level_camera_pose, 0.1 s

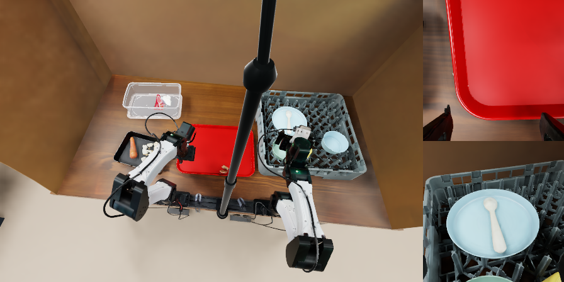R 378 760 435, 31 35 89, 94 0 -33, 94. L -116 874 380, 3 98 20, 100 -1 -9, 65. Camera 992, 1 88 47, 100 -1 0
R594690359531535589594500467094 L471718345503598520600499491065

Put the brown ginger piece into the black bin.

L488718340500598521600501499066
